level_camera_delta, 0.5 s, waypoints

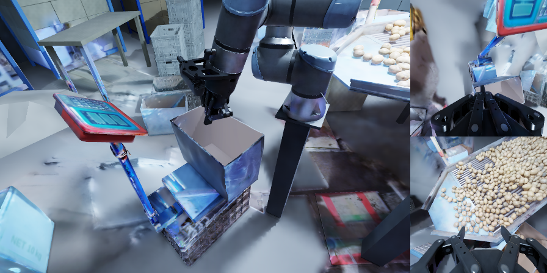R 1007 85 693, 25 88 40, 86 -1 -52, 88. L -19 347 454, -28 95 11, -46 -23 86, 0. Camera 503, -5 66 75, 100 8 0

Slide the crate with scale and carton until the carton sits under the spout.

L463723448528489501500
